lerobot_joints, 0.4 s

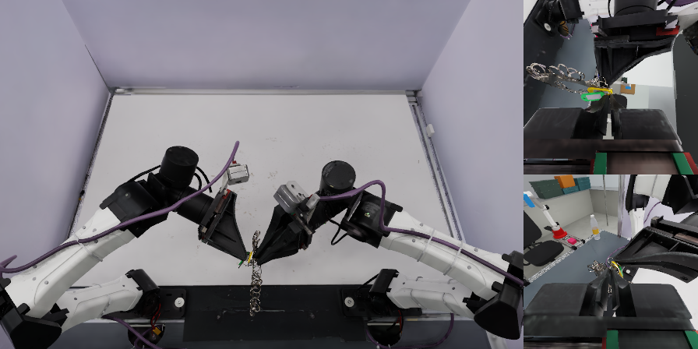R joints 55 61 52 5 -70 -1, 25 9 328, -57 82 -3, 82 56 -5, 2. L joints -44 58 60 -35 67 -53, 32 42 336, -40 -89 -22, -19 -15 97, 2. Camera -172 9 946, 52 0 -86, -1 -100 0
{"right_j1.pos": 54.8, "right_j2.pos": 61.0, "right_j3.pos": 51.7, "right_j4.pos": 5.0, "right_j5.pos": -69.6, "right_j6.pos": -0.7, "right_grip.pos": 3, "left_j1.pos": -44.1, "left_j2.pos": 57.7, "left_j3.pos": 59.8, "left_j4.pos": -34.5, "left_j5.pos": 66.9, "left_j6.pos": -53.2, "left_grip.pos": 3}

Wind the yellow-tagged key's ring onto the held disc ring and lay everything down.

{"right_j1.pos": 55.4, "right_j2.pos": 61.1, "right_j3.pos": 50.4, "right_j4.pos": 1.4, "right_j5.pos": -67.0, "right_j6.pos": -1.5, "right_grip.pos": 0, "left_j1.pos": -44.1, "left_j2.pos": 57.9, "left_j3.pos": 59.9, "left_j4.pos": -34.0, "left_j5.pos": 66.0, "left_j6.pos": -53.6, "left_grip.pos": 0}
